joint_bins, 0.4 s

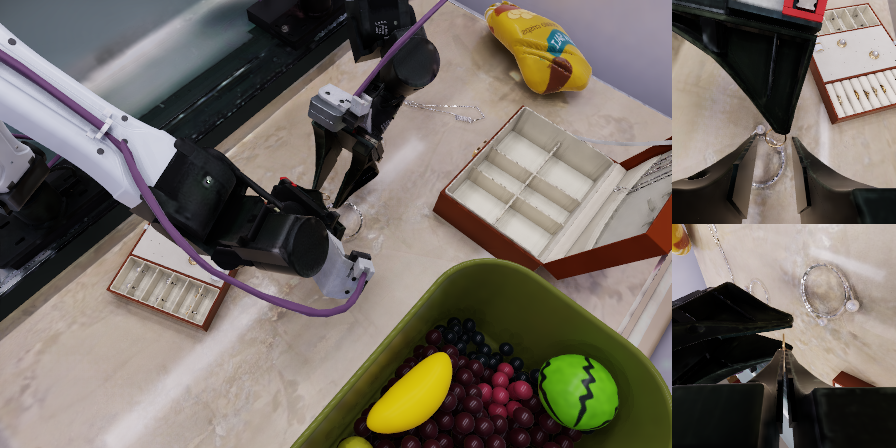R joints 21 109 68 -20 -42 32, 325 -43 93, 10 76 -65, 4 -65 -76, 1. L joints -31 109 54 21 50 26, 324 -21 83, 8 -93 -36, -100 -9 1, 34. Camera 543 -255 622, -30 34 -89, 75 66 0

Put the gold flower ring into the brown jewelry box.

128 128 128 128 128 128 0 128 129 128 129 128 128 100
